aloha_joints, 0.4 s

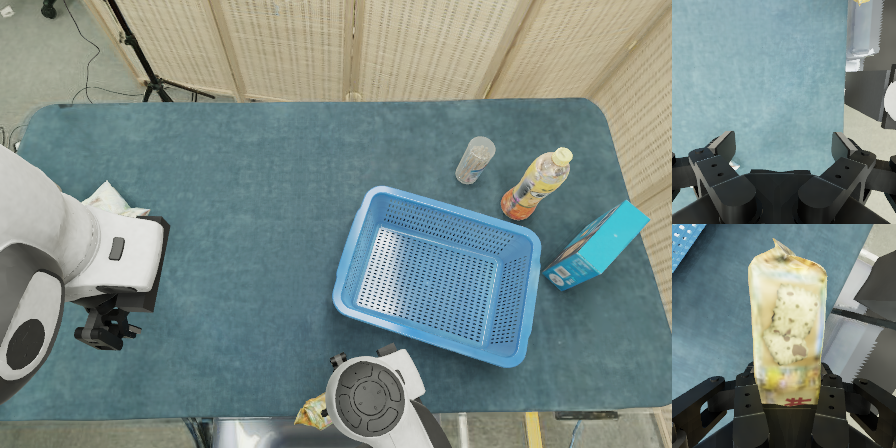R joints 21 -12 27 -171 16 160 51, 227 -33 81, 0 0 -100, -89 -47 0, 40. L joints 0 -41 1 -153 0 111 44, 329 258 317, 0 -1 -100, -100 -3 0, 85. Camera 225 7 860, 38 1 -93, 7 -100 2
[0.004, -0.717, 0.015, -2.665, 0.006, 1.945, 0.768, 1.00, 0.368, -0.203, 0.474, -2.989, 0.271, 2.798, 0.884, 0.47]

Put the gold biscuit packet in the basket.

[0.004, -0.717, 0.015, -2.665, 0.006, 1.945, 0.768, 1.00, 0.381, -0.236, 0.454, -2.990, 0.284, 2.760, 0.865, 0.46]
